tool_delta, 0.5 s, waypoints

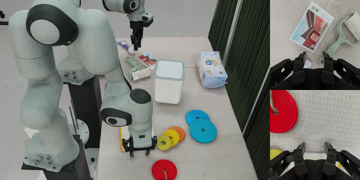R 10 983 648, -1 100 0, -99 -1 -11, 50. L 6 928 1313, 2 97 -22, -37 -20 -91, 40. Camera 1002, -1 70 72, 100 1 0

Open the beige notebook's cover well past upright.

R462510499500500500501 L539521512486523466501
